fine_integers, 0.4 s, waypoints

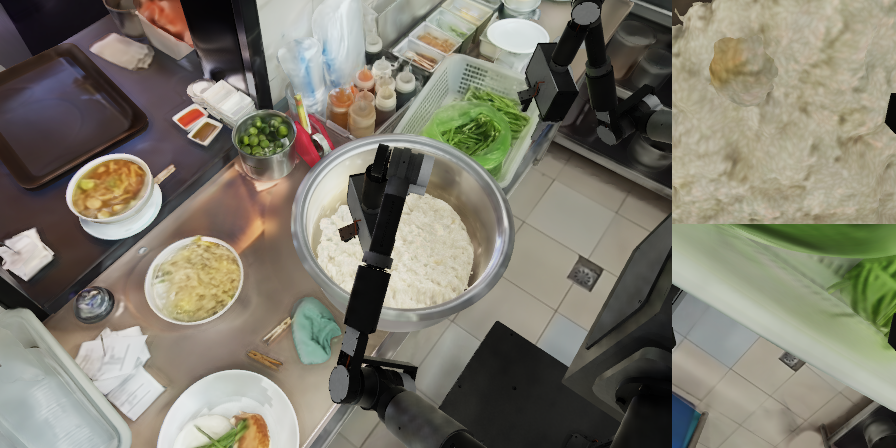R 396 -414 165, 3 2 -100, 67 -74 1, 82. L 506 89 128, 4 3 -100, 80 -60 2, 82. Camera 228 522 1043, 33 -41 -85, -78 -62 0
39589,-41359,16542,-29281,-11236,-517,8183,50632,8869,12763,-28081,-13943,-794,8181

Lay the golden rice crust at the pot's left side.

39725,-41242,16715,-29265,-11255,-566,8180,53941,6476,19265,-28850,-11700,-1738,8200
